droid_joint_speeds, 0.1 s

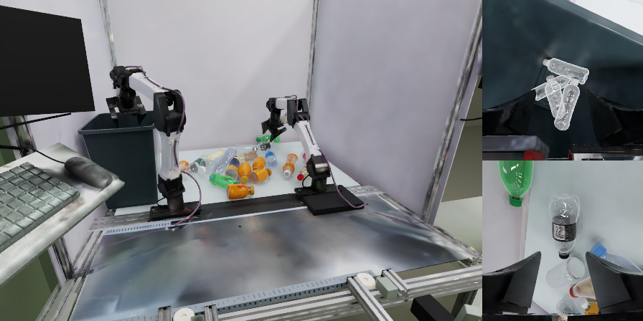R joints 3 142 136 -55 7 73, 587 -262 112, 49 -10 -86, -83 -35 -44, 76. L joints 35 79 96 -64 9 10, 274 480 321, 65 26 -72, 38 -93 1, 85. Camera -994 251 608, 91 -19 -37, -22 -98 -2

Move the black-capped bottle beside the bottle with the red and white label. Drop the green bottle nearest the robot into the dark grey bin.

[-0.02, 0.04, 0.07, 0.01, 0.01, -0.02, 0.13, -0.19, -0.27, 0.08, 0.05, -0.04, -0.36, 0.01]
